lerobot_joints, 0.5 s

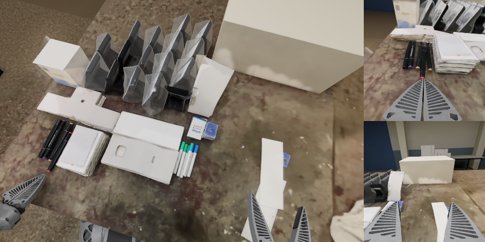R joints -145 -6 38 -160 47 -20 -15, 329 -458 224, 87 -32 -37, -36 -93 -5, 119. L joints 111 54 -12 -130 -54 34 4, 450 244 30, 69 -32 -65, -37 -93 6, 0. Camera 386 -205 710, 34 -7 -94, -8 -100 5
{"right_j1.pos": -144.9, "right_j2.pos": -6.1, "right_j3.pos": 38.4, "right_j4.pos": -160.2, "right_j5.pos": 46.6, "right_j6.pos": -19.9, "right_j7.pos": -15.3, "right_grip.pos": 99, "left_j1.pos": 110.9, "left_j2.pos": 54.3, "left_j3.pos": -12.3, "left_j4.pos": -129.5, "left_j5.pos": -54.4, "left_j6.pos": 33.7, "left_j7.pos": 4.1, "left_grip.pos": 0}

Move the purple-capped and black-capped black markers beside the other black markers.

{"right_j1.pos": -144.9, "right_j2.pos": -6.1, "right_j3.pos": 38.4, "right_j4.pos": -160.2, "right_j5.pos": 46.6, "right_j6.pos": -19.9, "right_j7.pos": -15.3, "right_grip.pos": 99, "left_j1.pos": 104.4, "left_j2.pos": 53.8, "left_j3.pos": -6.3, "left_j4.pos": -126.2, "left_j5.pos": -53.6, "left_j6.pos": 33.6, "left_j7.pos": 4.8, "left_grip.pos": 0}
